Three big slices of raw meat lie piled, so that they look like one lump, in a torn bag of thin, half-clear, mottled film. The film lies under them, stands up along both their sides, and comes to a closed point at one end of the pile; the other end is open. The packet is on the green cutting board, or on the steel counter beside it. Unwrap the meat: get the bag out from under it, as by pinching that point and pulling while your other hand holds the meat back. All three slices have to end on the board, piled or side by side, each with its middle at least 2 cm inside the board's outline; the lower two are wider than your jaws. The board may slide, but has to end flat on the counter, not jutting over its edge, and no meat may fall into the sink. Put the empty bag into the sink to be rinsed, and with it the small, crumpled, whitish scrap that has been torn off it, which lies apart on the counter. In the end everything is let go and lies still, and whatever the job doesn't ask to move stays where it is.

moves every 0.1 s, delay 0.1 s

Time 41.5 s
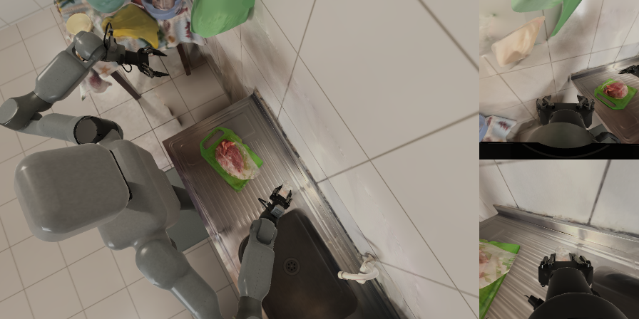C579 R555809275542569558582499443045e503704156 L427751400580559511512501401090e306720329

R492481481
R491471475
R494467467501496499490
R496467463501492499490
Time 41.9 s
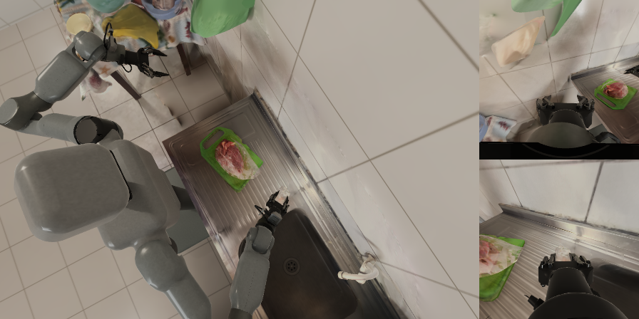C579 R550803267539571559584499445045e493703147 L427751400580559511512501401090e306720329

R506475457500488499490
R511484458500482499490
R520495456499479498490
R522501457498477498490
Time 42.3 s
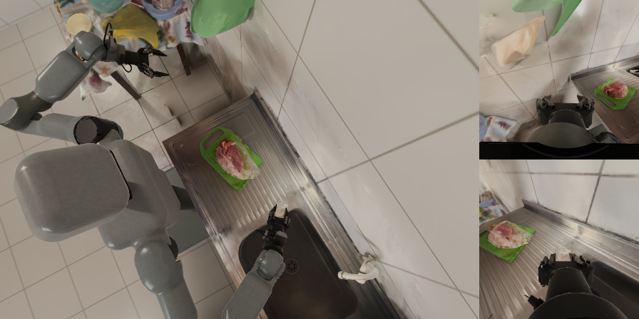C579 R547797251522572566595500469045e478704138 L427751400580559511512501401090e306720329

R524512459498481499490
R525520462498486499490
R523535464498492500490
R523543468499496500490
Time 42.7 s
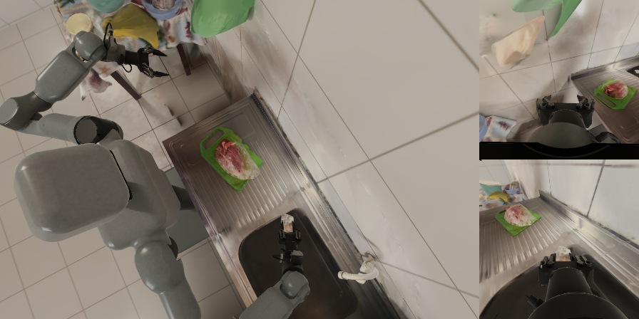C579 R555803235505572569600498494045e484704141 L427751400580559511512501401090e306720329

R518551473
R515555479
R509556487
R504555493
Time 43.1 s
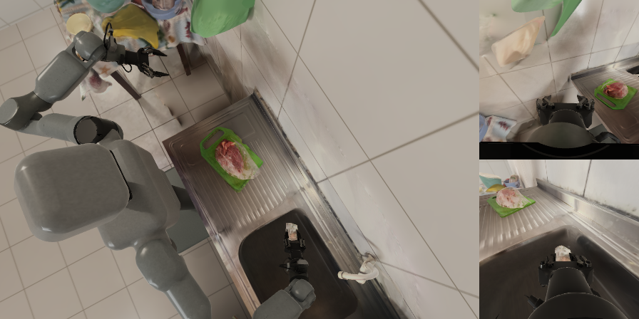C579 R562822225504572569600498496045e496705150 L427751400580559511512501401090e306720329

R500545498
R499535500
R501521502
R501511503
